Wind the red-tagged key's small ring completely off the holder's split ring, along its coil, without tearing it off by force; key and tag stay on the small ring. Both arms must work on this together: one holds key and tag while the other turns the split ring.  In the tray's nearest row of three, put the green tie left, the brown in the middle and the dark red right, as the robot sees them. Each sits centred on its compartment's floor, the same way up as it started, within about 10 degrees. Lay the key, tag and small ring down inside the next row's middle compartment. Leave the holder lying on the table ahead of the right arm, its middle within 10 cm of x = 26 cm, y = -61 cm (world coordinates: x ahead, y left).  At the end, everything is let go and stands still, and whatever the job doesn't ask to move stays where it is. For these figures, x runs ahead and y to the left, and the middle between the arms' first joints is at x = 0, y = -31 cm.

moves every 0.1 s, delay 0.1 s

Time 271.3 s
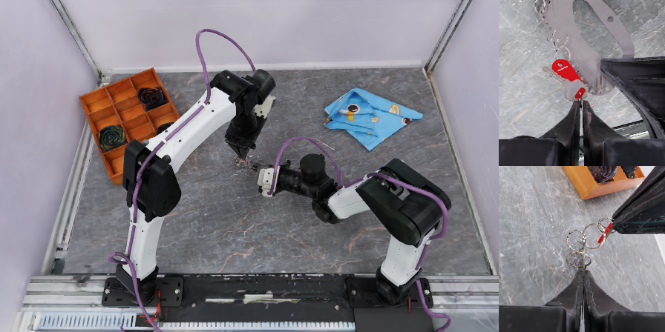C561 R494712373410518539520439576002 L487700376507599515590500456001

R492494496505495500499 L499498503
R492494496505495500499 L499498502
R492494496505495500499 L499498502
R492495495505495500499 L499499502
R492494495505495500499 L499499502
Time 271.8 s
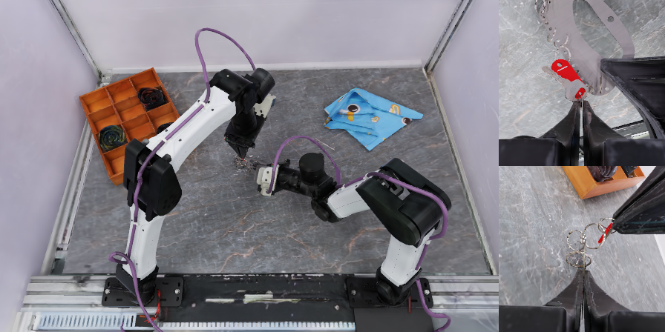C561 R494711373410519539521438576002 L487700376507599515589500455001

R493495495505495500499 L499499502
R493495495505495500499
R492494495505495500499 L500499502501504501499
R492494496505495500499 L501500501501508501499
R492494496505495500499 L502500501501511501499
R492494495505494500499 L503501500500513500499
R492494495504494500499 L503502500500511500499
R493495495504494500499 L503503499499509500499
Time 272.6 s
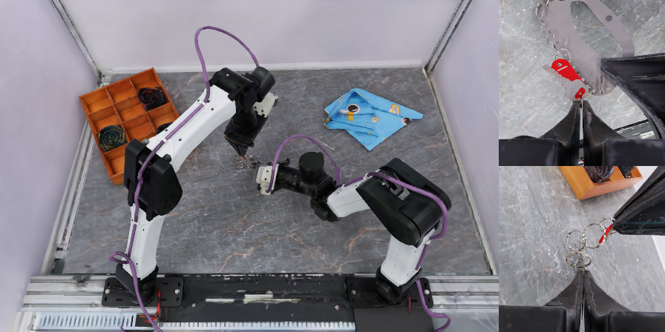C561 R494711374410518540521438576002 L487699377508599515585501447001

R493495495504494500499 L504503499500506500499
R494494494504494500499 L504502499500505500499
R494493494505494500499 L504502499500504500499
R494493494505494500499 L504502499500504500499
R494493494505494501499 L504502499500504500499
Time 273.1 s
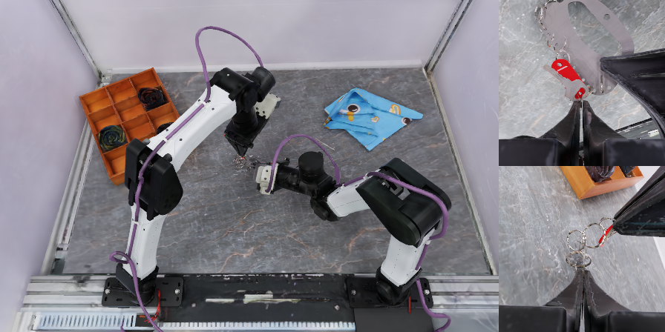C561 R494711374410519540521438576002 L487699377509599514582501443001

R494493495505494501499 L504501499
R494492495505494501499 L504501499
R494492495505494501499 L503501499
R494492494505494501499 L502501499
R494492495505494501499
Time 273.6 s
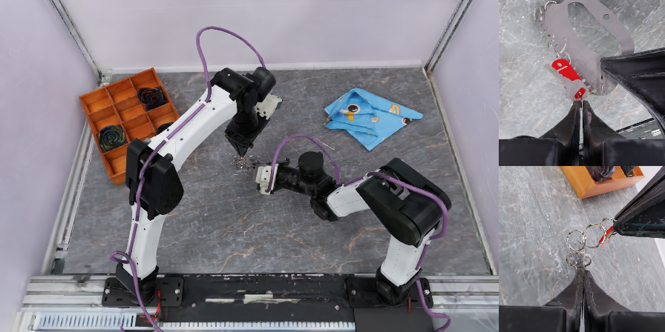C561 R494711374410519540521438576002 L487700378509599514580501441001

R494492495505494501499
R494492495505494501499
R494492495505494501499
R494492495505494501499
R494492495505494501499
R494491494505494501499 L501501500
R494490494505494501499 L501502500
R494490494505494501499 L501503500
R493489494505494501499 L500504500
R493489495505494501499 L500505500
R493488495505494501499 L500506500
R493487496505494502499 L500506500
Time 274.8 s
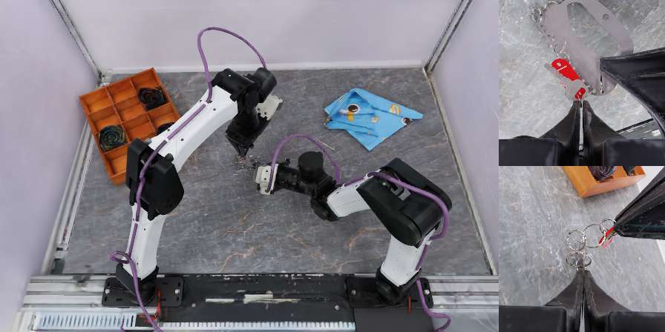C561 R494712374410520540520438576002 L488700377509599514580501440001

R493486496505494502499 L500506499
R493486496505495502499 L499505498
R493486496505495502499 L499505498
R493486496505495502499 L499505497
R492486496505495503499 L499504497
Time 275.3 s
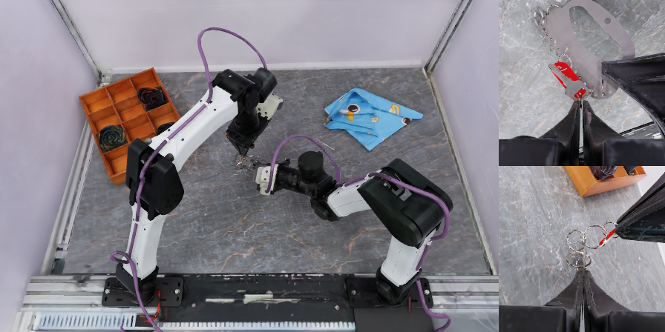C561 R494712374410521539519438576002 L488701378509598515580502440001

R492486497504495503499 L499504496
R493486497504495503499 L498502495
R493486497504496504499 L497501495
R493486498503497504499 L497499495
R494487500503498504499 L498498495
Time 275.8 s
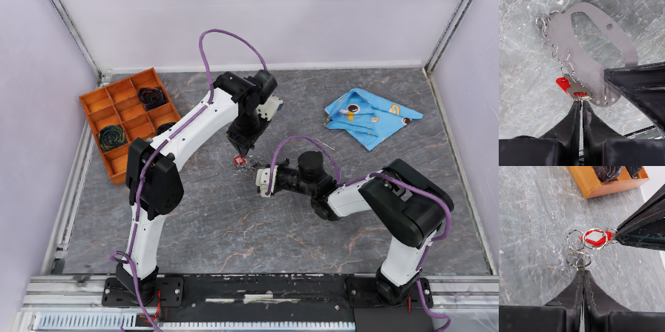C561 R494712373410522537516437576002 L488702379509598516580503440001

R495488501503498504499 L498498496
R495488501503499504499 L498498496
R496489502503500503499 L499498497
R497489503504500503499 L500498499
R498490504504501502499
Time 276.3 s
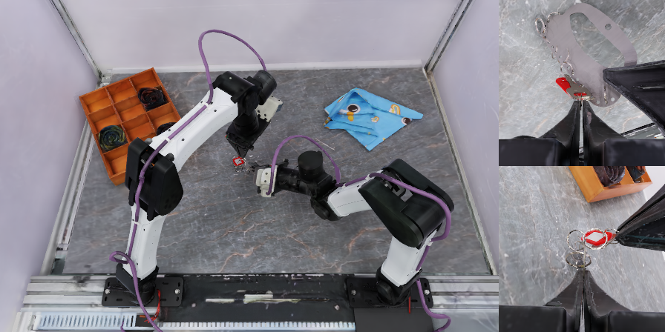C561 R493711372409521535515438577002 L487702378508599515580502440001

R498490504504501502499
R499490504504501502499
R499490505504501502499
R499490505504501502499 L502499501
R499491505504501502499 L502499501
R500491505504501502499 L502499501
R499491505504501502499 L502499501
R499491505504501502499 L502500501
R500492504504501502499 L502500501
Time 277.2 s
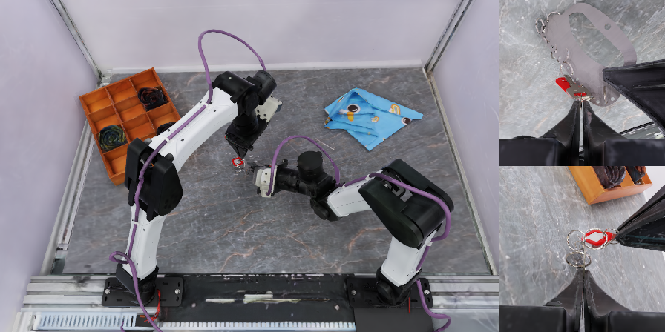C561 R493711372408521534515438577002 L487702377508599515580502440001

R500492504503501501499 L502500501
R500494504503501501499 L502501500
R500495503 L502501499
R500496503 L502502498
R500496502 L502502498
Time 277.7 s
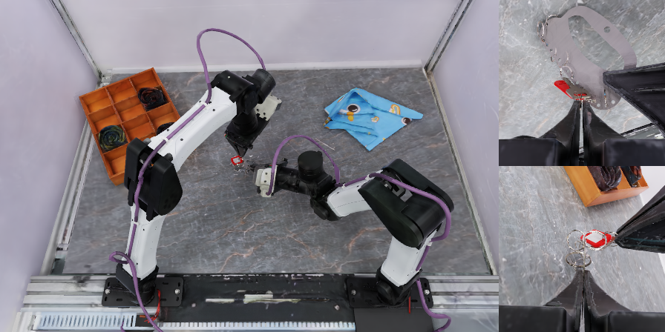C561 R492710372408519535516437576002 L487701378509598516580502440001

R500497502 L501502498
R500497502 L501502497
R500498501 L501502497
R500498501 L501502497
R500498501 L501502497
R500498501 L501502497
R500498501 L501502497
L501502497
R500498501 L501502497
L500502497
R501496500496500501499 L500498497
R502494498492501503499 L501493497
R503492497488501503499 L500489496499500499499
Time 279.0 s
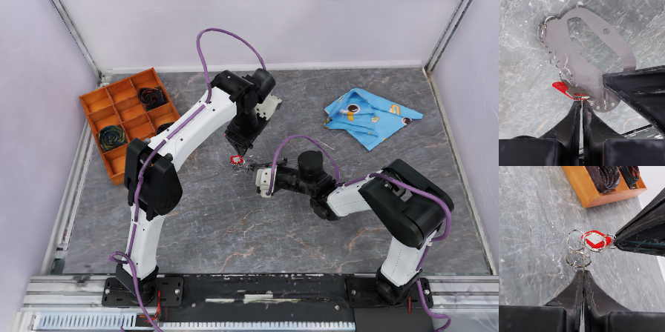C561 R492709372408518535516436575002 L487701378509598516580502440001

R505497494483501503499 L499487498
R507504492480500502499 L496489497
R506504491479499502499 L496487498500499502499
R506505491477500503499 L496487498
R506507490474500502499 L496489498501499502499
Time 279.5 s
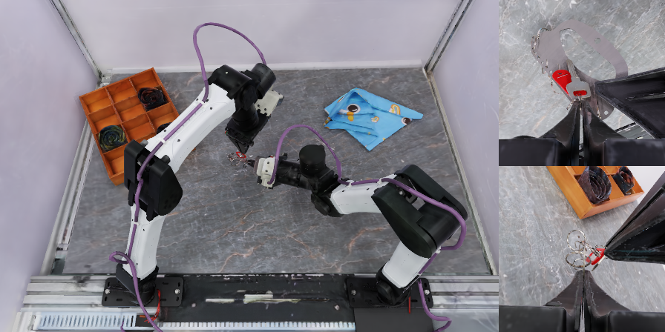C561 R491702372407515534521445581002 L488696378512598516580500440001

R506510489472501502499 L495492497
R506512489471501502499 L495493498
R506509489471501503499 L495490499501499502499
R506508490471501503499 L495488499
R506513491476501501499 L494493500
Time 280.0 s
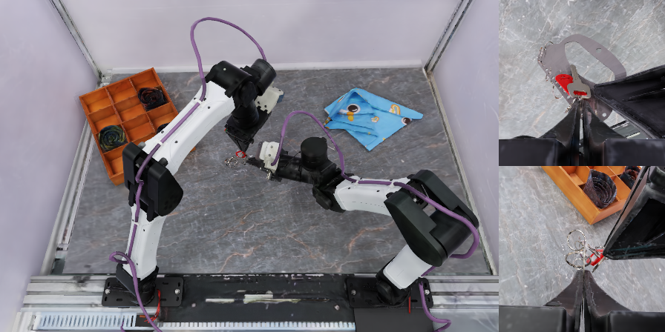C561 R491697370407516532525466590002 L489692376513598516580500440001

R506516491481500499499 L494496500
R507519492486500498499 L493500501501499503499
R507519493488499497499 L493501503501499503499
R507518494489499497499 L492501504502499503499
R507518494490499497499 L492501504502499503499
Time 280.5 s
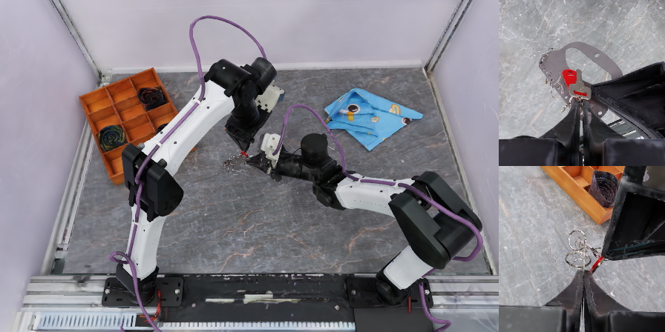C561 R491697369406516531527476593002 L489690375514598516580498440001

R507518494491499497499 L492501504502499503499
R506517495493500496499 L492501504502499503499
R505516495494500496499 L493500504502499503499
R503513496496500497499 L494498504502499503499
R502510496497500498499 L495498504
